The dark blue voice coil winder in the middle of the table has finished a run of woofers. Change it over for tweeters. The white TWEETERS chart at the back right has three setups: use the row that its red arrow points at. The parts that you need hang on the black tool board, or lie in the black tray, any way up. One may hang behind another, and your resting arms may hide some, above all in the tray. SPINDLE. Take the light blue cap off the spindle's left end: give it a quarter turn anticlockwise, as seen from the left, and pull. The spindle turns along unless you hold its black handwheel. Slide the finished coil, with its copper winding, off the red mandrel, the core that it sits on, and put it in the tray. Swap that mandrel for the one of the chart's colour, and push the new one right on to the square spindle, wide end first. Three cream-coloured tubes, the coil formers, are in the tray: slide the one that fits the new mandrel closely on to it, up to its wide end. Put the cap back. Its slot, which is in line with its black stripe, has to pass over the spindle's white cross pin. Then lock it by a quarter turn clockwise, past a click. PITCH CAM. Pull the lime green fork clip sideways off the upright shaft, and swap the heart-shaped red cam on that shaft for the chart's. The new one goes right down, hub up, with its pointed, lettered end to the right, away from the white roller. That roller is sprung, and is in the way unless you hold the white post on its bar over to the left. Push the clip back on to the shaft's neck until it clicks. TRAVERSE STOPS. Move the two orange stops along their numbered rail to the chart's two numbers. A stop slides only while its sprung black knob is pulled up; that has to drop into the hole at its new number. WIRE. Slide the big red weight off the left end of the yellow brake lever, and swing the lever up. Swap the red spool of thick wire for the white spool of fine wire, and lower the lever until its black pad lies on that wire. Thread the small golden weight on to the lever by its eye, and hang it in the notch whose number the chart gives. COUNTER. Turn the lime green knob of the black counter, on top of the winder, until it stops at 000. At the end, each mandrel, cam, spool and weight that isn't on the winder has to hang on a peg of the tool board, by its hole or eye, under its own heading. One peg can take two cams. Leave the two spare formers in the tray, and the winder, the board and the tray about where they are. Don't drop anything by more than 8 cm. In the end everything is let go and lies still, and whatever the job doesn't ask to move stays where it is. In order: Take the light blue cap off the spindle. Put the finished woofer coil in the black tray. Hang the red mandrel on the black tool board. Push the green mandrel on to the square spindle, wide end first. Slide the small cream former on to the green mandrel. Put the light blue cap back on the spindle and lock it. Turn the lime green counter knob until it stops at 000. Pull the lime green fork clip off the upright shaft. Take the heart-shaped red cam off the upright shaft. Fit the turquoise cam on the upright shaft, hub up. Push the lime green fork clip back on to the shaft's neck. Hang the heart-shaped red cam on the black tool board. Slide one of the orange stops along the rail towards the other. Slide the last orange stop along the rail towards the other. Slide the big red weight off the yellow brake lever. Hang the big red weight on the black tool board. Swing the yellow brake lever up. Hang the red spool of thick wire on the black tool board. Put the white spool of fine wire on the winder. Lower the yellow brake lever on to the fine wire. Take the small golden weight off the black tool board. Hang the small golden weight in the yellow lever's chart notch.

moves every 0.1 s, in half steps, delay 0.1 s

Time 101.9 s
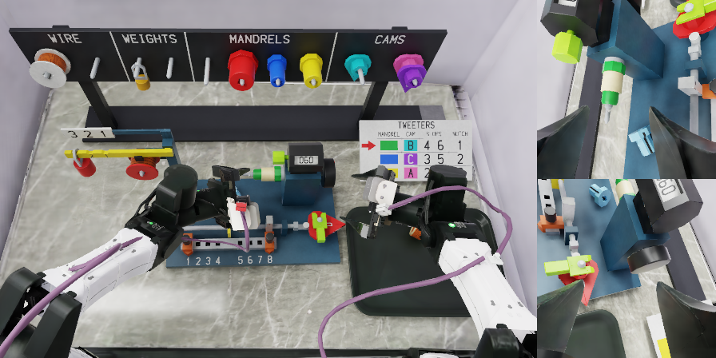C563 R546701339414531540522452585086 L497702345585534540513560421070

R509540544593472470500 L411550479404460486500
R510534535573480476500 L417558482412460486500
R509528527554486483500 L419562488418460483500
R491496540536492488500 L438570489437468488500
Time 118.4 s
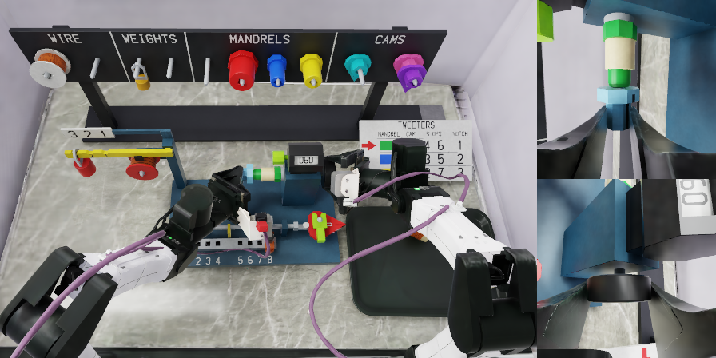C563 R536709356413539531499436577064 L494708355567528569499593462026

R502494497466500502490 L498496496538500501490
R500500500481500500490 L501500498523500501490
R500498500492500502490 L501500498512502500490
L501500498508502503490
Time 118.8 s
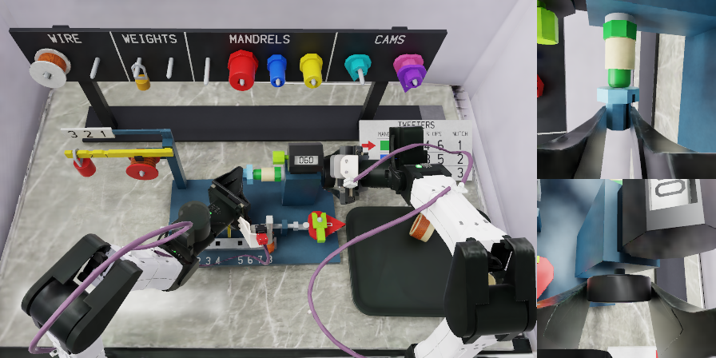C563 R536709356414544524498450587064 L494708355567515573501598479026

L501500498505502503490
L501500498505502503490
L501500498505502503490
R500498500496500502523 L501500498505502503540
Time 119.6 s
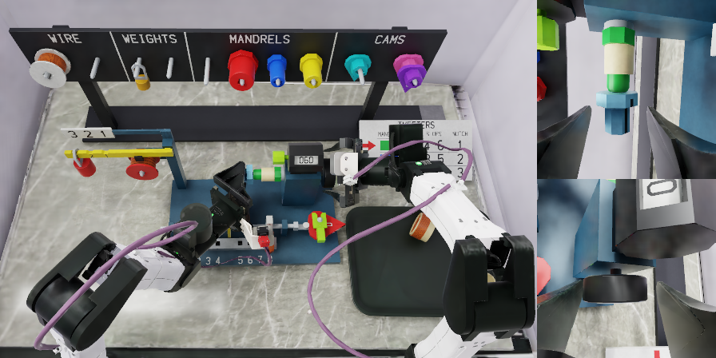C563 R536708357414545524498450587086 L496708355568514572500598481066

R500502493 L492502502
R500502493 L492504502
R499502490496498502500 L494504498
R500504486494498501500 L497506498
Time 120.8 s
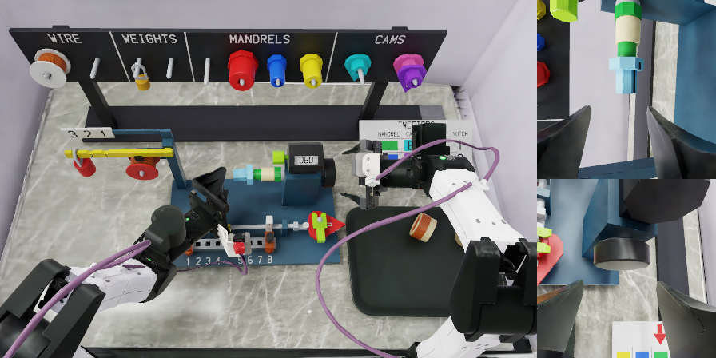C563 R546706354414545523498452588086 L486703347572519567502596471066

R502466497511498502500 L539466473396532469500
R501466498509498501500 L550466482390532467500
R501468498509498501500 L551472480385534468500
R501468498509498501500 L553478477380536468500
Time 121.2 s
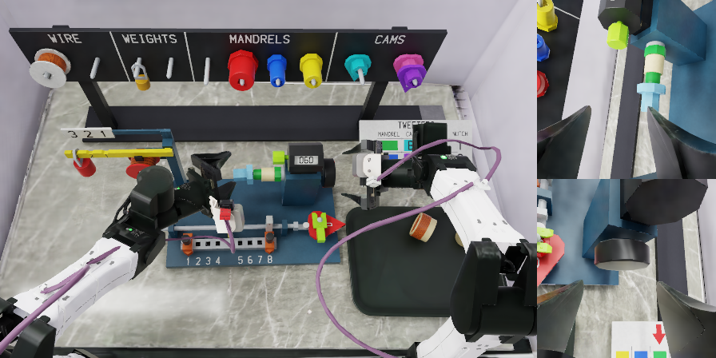C563 R546706354414545523498452588086 L491687348584524548512580441066

R501470498509498501500 L554476483379536470500
R500476500506498502500 L552464482380536468500
R500488500 L551454488386536469500
L549446491392536468500
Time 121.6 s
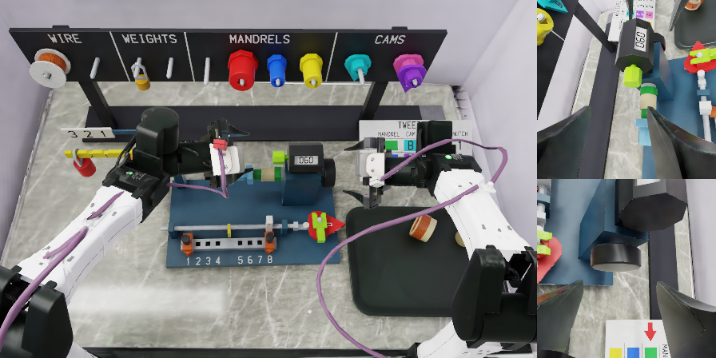C563 R546701354413544524498448585086 L499677353594524523510545411066

R501508498 L537458495414528475500
R501510498 L527470496433520483500
R500508500 L529524488451510495500
R500508500 L538566489466504502500
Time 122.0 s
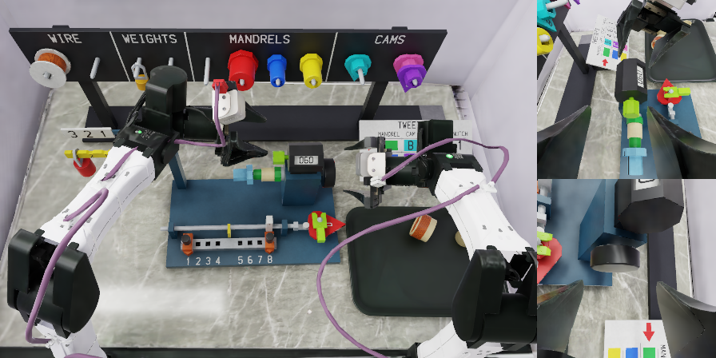C563 R546701353413543524497448585086 L506670357599516505503513401066

R497516501494500501500 L530574486477502506500
R494522498490500501500 L524566485484504506500
R496522500490502501500 L513542487487500506500
R496522500490500501500 L504524493492498505500
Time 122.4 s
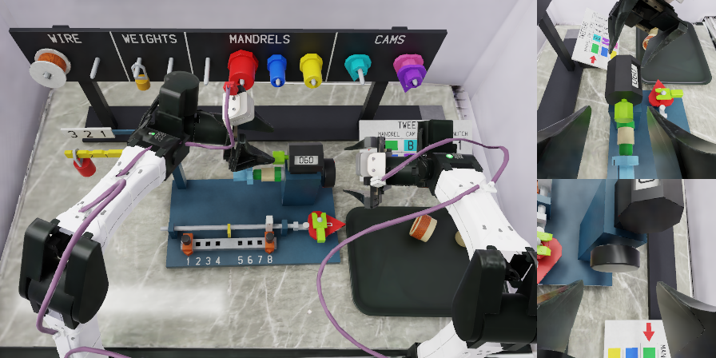C563 R546701353413543524497448585086 L509676357599517501501505400066

R496522500490502501500 L502520494492498505500
R496522500490502501500 L502520494490498505500
R496520500492500502500 L503520492490498505500
R497520501493502500500 L503520492490498505500
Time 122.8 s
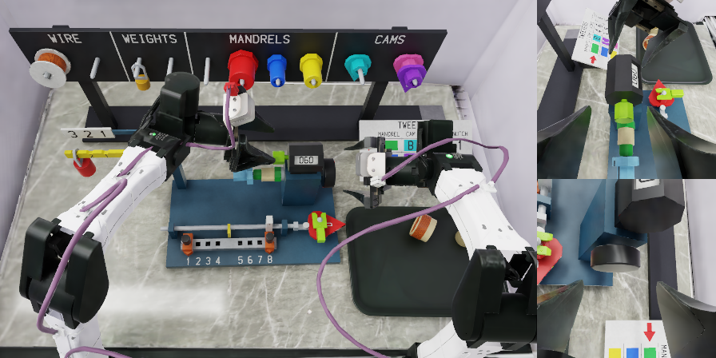C563 R546701353413544524498448586086 L509677357599517501501505400066

R498518499493502500500 L503520492490498505500
R498514499 L501520491491500503500
R500508500 L500518493491500503500
R500508500 L498510496493500503500
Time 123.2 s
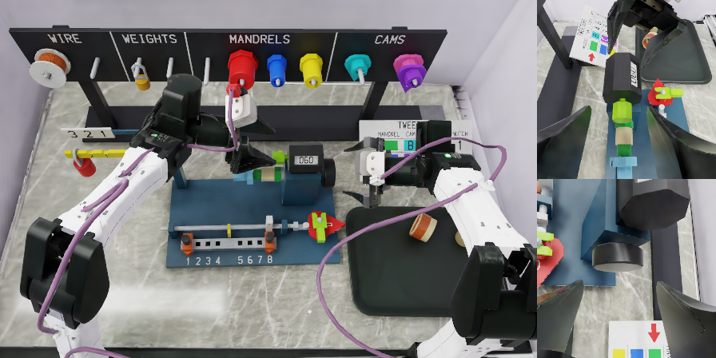C563 R546702354413544523499451587086 L510678356598518502501504400066

R500508500 L498504499
R499508497
R499506497
R499504497 L501496503
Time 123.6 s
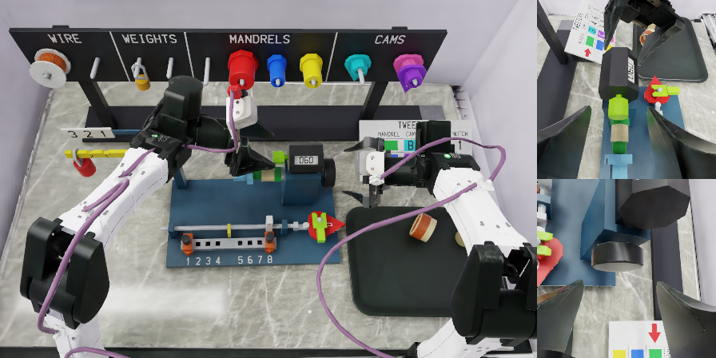C563 R546703354413544523499451587086 L509680355598519501501500400066

L501496503
L501494503
L501494503
L501494503
L501494503
L501494503
L501492503
L501492503
L501492503
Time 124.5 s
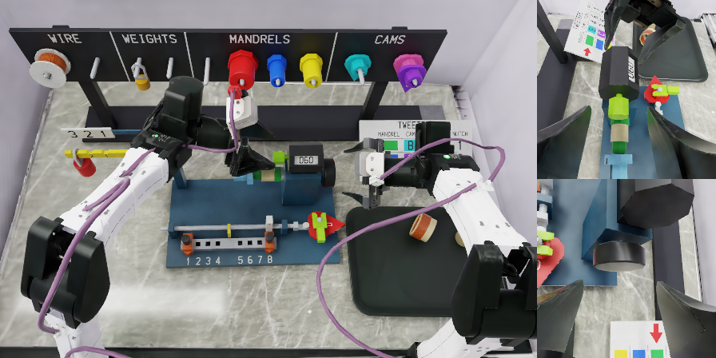C563 R546703353413544523499451587086 L509680356598519501501500400066

L500496500
hold
hold
hold
L508514503504500498486
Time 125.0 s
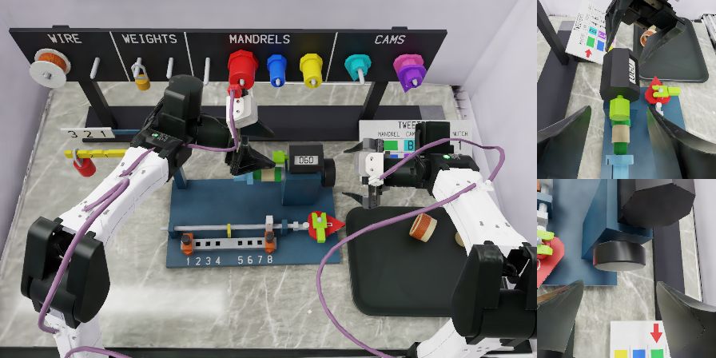C563 R546704353413544523499451587086 L509679356598519501501501400066

L517528506508498498486
L521542504507498497490
L524560499
L518560495496500502500
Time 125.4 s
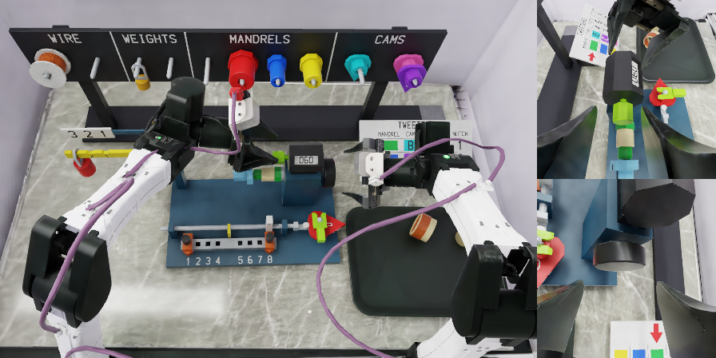C563 R546704353413544523499451587086 L511681356598518502501505400052

L511548498
L504530498
L502520497
L500518496
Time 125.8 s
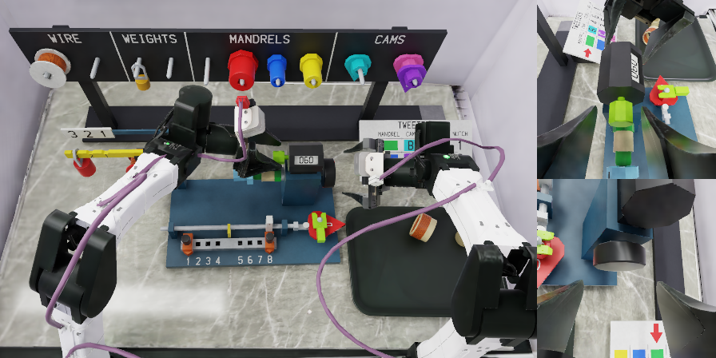C563 R546704353413544523499451587086 L513686356598518501500504400052

L500520496
L500520496
L502520494
L500518496
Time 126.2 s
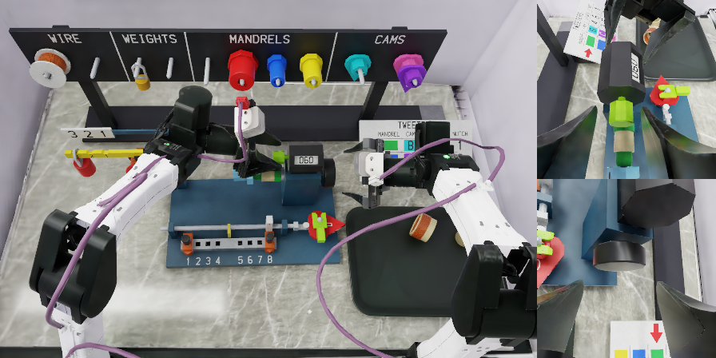C563 R546704353413544523499451587086 L513686356598518501501504400052

L502510497
hold
hold
hold
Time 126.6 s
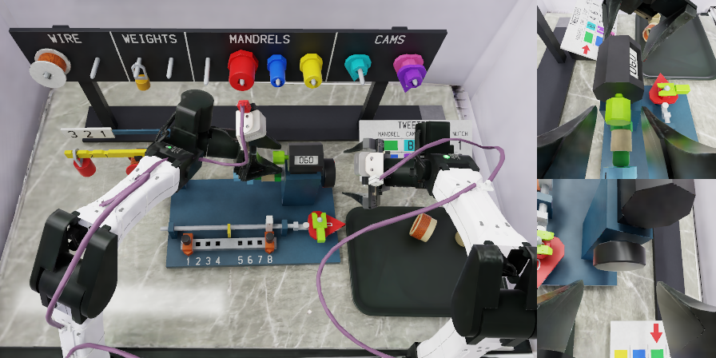C563 R546704353413544523499451587086 L513688356598519502501504400052

L498500499497500501460
L498500499497500501460
L498500499497500501460
L498500499497500501475
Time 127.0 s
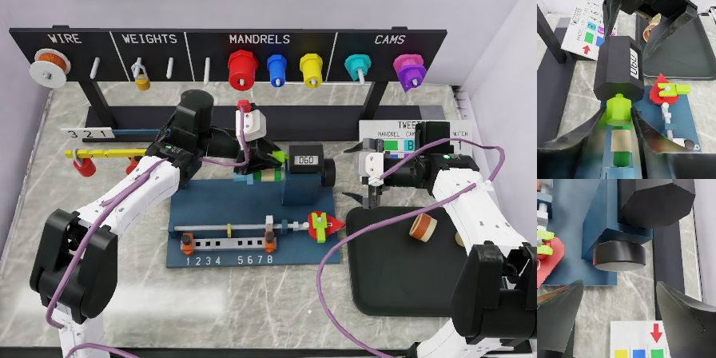C563 R546704353413544523499451587086 L513688356598519502501504400026

L498500499497500501475
L498500499497500501475
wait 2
L500494504507500500490
L499490509517500499490
L499480509546498499490
L498470511575498498490
L499468509595496500490
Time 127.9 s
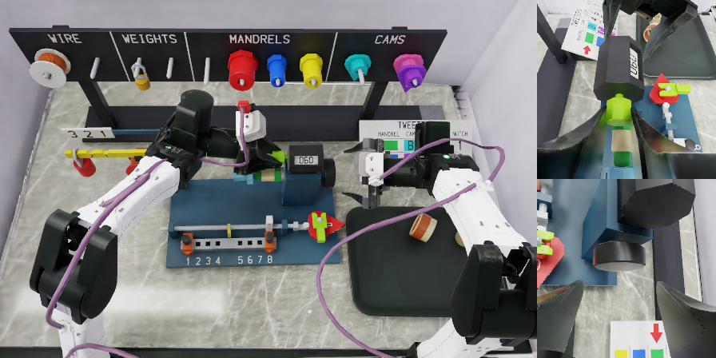C563 R546704353413544523499451587086 L513688356598519503501508400027

L499466509603496500490
L497466508604496498490
L498464506604496498490
L498462506604496498490
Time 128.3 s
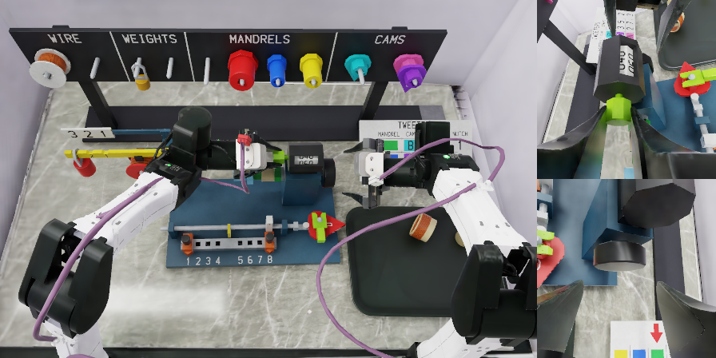C563 R546704353413544523499452587086 L513688355598517510501545411027

L497460505604496498490
L498462503604496498490
L498462503604496498490
L498472503600496500490
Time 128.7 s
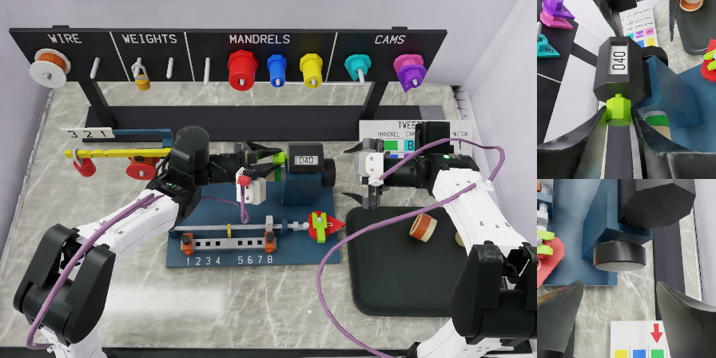C563 R546704353413544523499452587086 L513688354598512515500577436026

L499480502597496501490
L499486502587496502490
L498490499578498501490
L498496499555498500490
